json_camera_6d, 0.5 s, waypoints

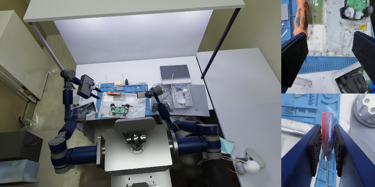R 49 2 1374, -1 -1 100, 99 -15 1, 14. L -325 8 1295, 54 44 72, -3 87 -50, 54. Camera 1258, -1 -50 -86
{"right": {"position": [0.049, 0.002, 1.374], "rotation": [-0.150, -0.989, -0.014, 0.989, -0.150, 0.006], "gripper": 0.014}, "left": {"position": [-0.325, 0.008, 1.295], "rotation": [0.844, -0.247, -0.477, -0.030, 0.865, -0.501], "gripper": 0.054}}

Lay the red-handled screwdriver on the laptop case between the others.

{"right": {"position": [-0.006, -0.002, 1.354], "rotation": [-0.421, -0.905, -0.060, 0.888, -0.424, 0.175], "gripper": 0.000}, "left": {"position": [-0.325, 0.008, 1.295], "rotation": [0.844, -0.246, -0.477, -0.030, 0.865, -0.500], "gripper": 0.054}}
